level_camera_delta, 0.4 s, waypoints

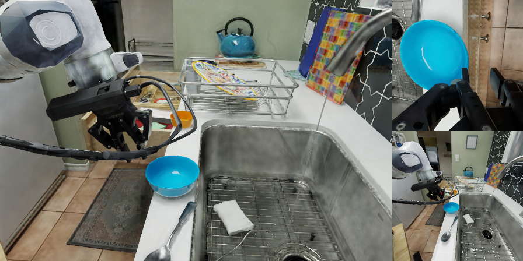R -122 321 470, 31 95 -3, -95 31 8, 32. Camera 394, 1 48 88, 100 -2 0

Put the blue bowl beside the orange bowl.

R521536490501498498499
